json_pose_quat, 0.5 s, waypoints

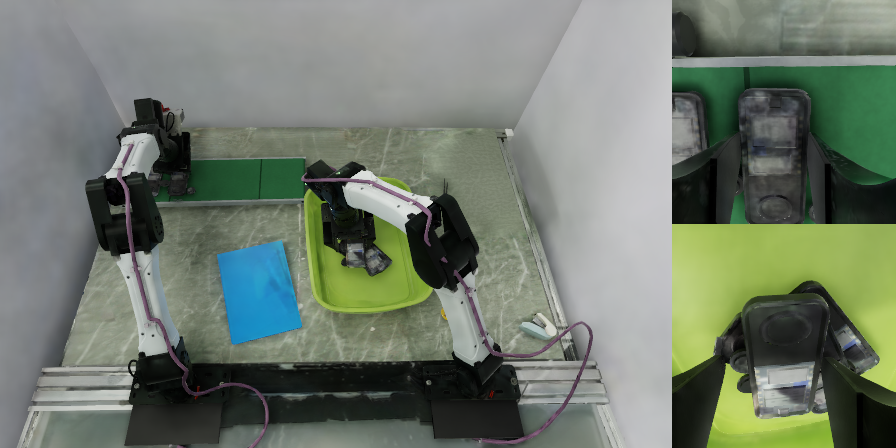R 323 -63 42, 19 -17 -97, 2 -98 18, 68. L 554 397 45, 55 1 -84, 2 -100 0, 46. Camera -184 8 942, 53 -3 -85, -2 -100 2
{"right": {"position": [0.323, -0.063, 0.042], "rotation": [0.087, 0.991, 0.020, 0.095], "gripper": 0.068}, "left": {"position": [0.554, 0.397, 0.045], "rotation": [0.004, -0.959, -0.011, -0.285], "gripper": 0.046}}

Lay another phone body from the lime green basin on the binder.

{"right": {"position": [0.323, -0.065, 0.041], "rotation": [0.093, 0.991, 0.020, 0.090], "gripper": 0.030}, "left": {"position": [0.553, 0.397, 0.048], "rotation": [0.003, -0.959, -0.013, -0.283], "gripper": 0.062}}
